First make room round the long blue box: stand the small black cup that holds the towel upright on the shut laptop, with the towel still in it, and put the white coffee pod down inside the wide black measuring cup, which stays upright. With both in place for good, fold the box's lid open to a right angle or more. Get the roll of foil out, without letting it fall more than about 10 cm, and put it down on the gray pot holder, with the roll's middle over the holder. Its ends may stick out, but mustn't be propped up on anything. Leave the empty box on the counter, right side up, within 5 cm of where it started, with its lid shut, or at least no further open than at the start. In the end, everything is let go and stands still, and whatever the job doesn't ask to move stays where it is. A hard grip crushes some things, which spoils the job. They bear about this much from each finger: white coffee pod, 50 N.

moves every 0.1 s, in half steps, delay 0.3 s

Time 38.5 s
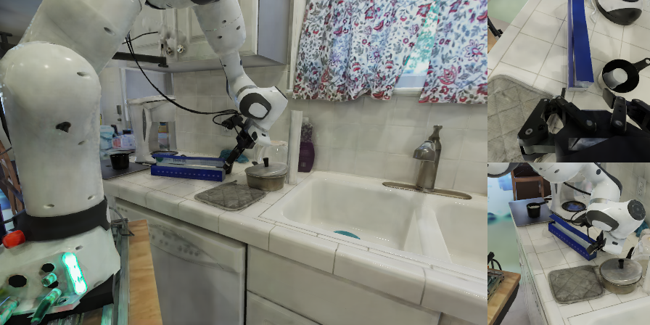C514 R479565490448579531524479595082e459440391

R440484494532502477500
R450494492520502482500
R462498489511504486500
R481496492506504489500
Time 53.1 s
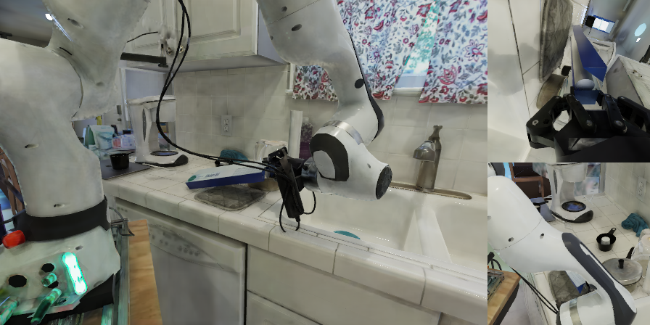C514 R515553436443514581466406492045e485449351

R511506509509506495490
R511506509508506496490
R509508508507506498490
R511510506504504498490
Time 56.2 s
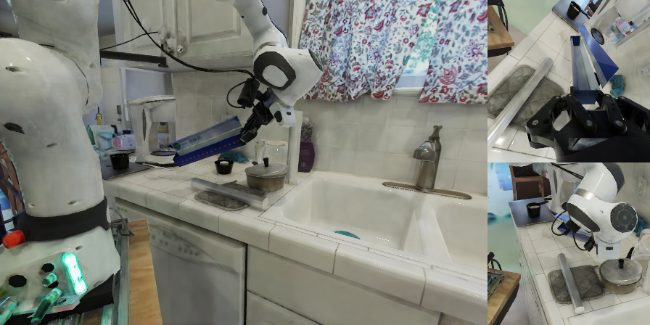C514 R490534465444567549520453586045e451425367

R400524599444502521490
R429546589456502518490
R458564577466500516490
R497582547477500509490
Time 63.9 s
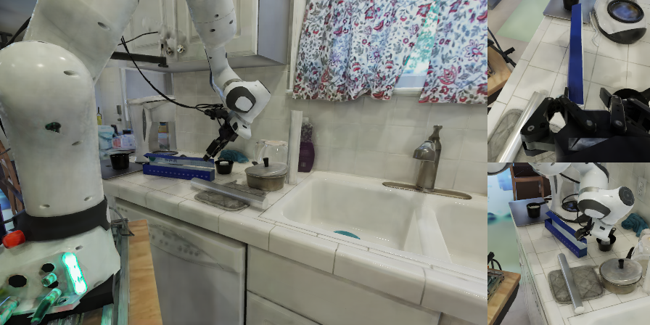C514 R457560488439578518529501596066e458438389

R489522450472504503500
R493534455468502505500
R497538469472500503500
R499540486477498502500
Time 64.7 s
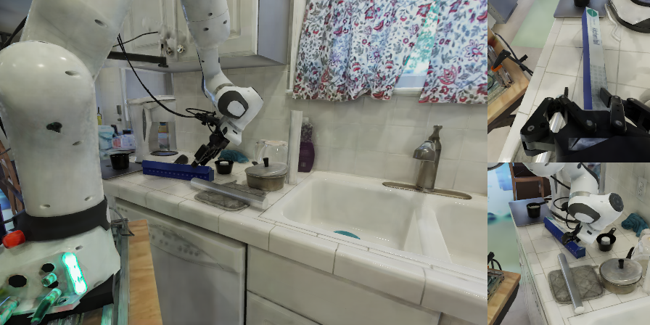C514 R451566478437577507531517594066e457437389

R505500494490498497500
R503500490490498497500
R500480490494498498500
R499460489
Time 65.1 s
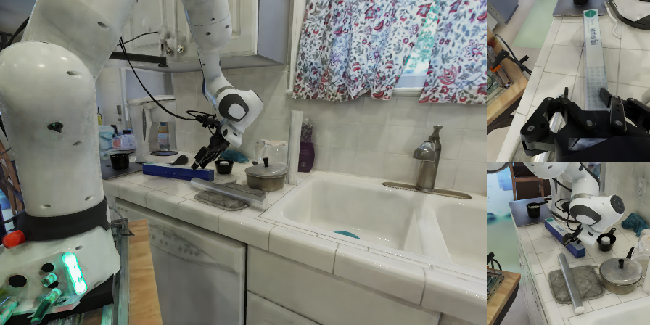C514 R451567479437577506531518593066e457438390

R494430469497498497508
R491404448497500497508
R485400423498500496517
R479408403498502496510
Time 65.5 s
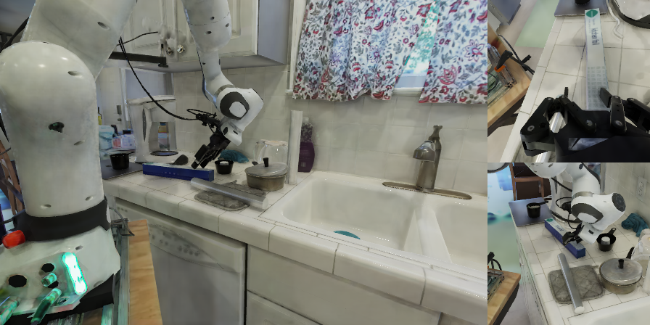C514 R451565478437577504530520593067e456437389

R477432411500504497512
R477454427
R481474451
R485488467
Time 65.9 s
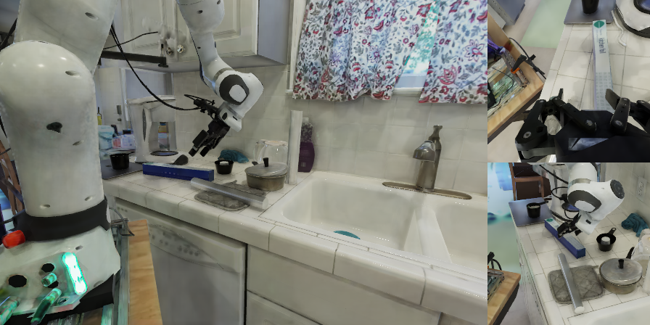C514 R451552471437578501529521593085e450430383

R487494479
R490496484
R493496489
R497494495
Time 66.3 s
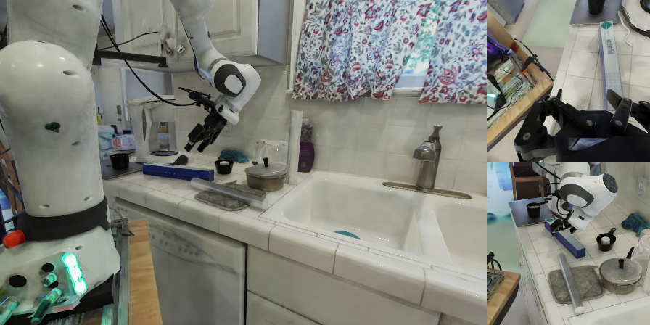C514 R449548465438579501530522593088e444426378

R497494500
R497496503
R499500504
R502502504
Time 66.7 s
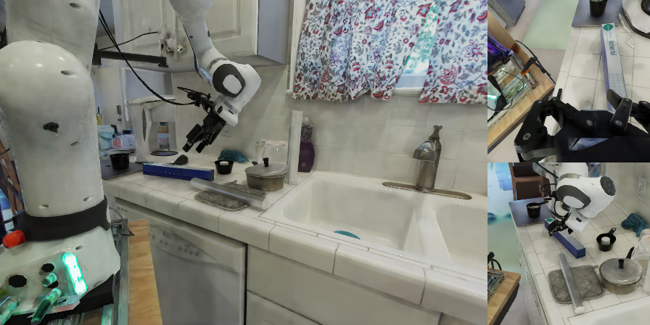C514 R448548463437578503530521593088e443425376

R505504504
R505506504
R503506503
R502504504
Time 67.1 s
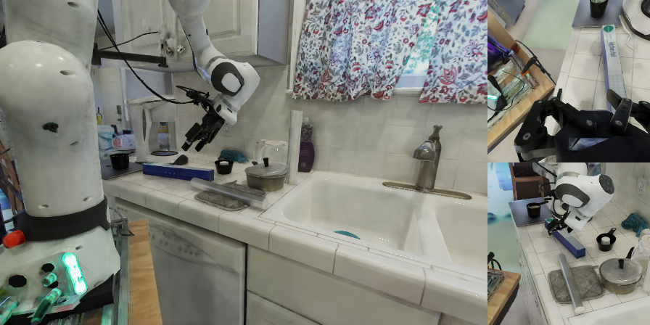C514 R448547463438578503530521593088e442425376

R500504503
R500504503
R500504503
hold
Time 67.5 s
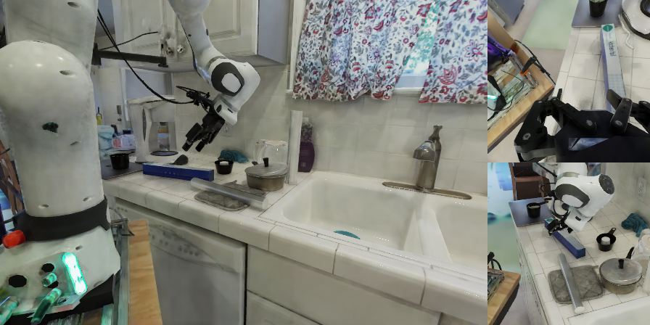C514 R448547463438578503530520593088e442425376

hold
hold
hold
hold
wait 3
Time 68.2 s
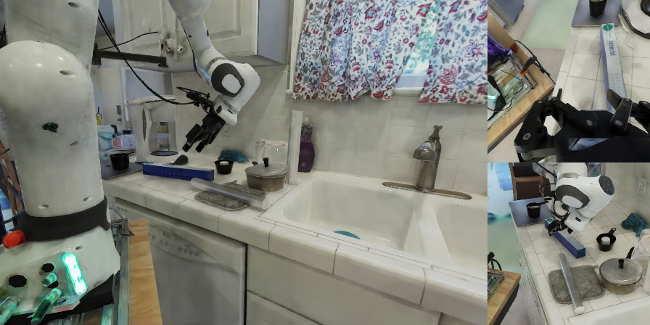C514 R448548463438578503531520593088e443425376

hold
hold
hold
hold
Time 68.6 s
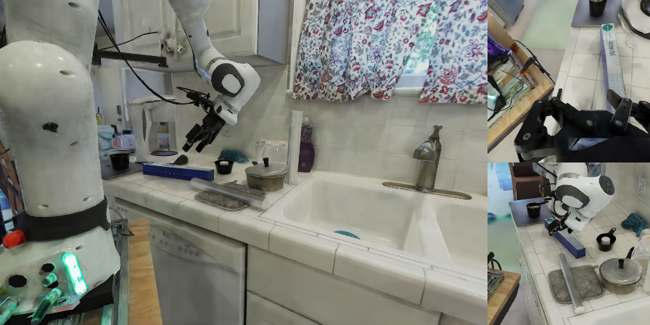C514 R448548463438578503531520593088e443425376

done
